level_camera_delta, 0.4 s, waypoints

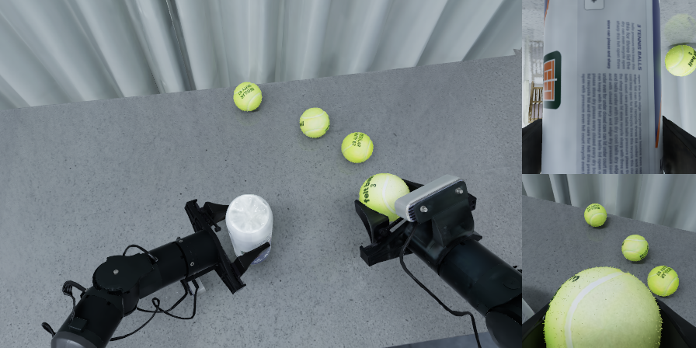R 170 479 188, -38 52 77, 89 -1 45, 63. L -20 602 179, 78 41 48, -52 -2 86, 73. Camera 737, 0 91 42, 100 0 0

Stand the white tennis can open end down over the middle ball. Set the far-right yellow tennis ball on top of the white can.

R500500500500500500495 L502509494499503500495
